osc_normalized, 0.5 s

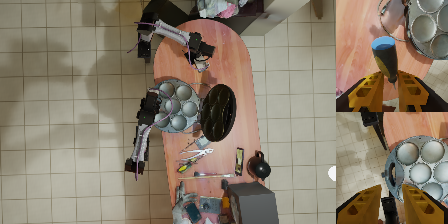R 54 -63 195, 8 35 -93, 98 -19 1, 36. L 290 165 168, 11 -31 -94, -86 -50 7, 21. Camera 88 -131 1990, 3 1 -100, 100 2 3

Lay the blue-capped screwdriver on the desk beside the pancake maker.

[-0.145, 0.064, -0.287, -0.349, 0.129, 0.089, 0.24, 0.056, 0.266, -0.291, 0.425, 0.162, 0.128, 1.00]
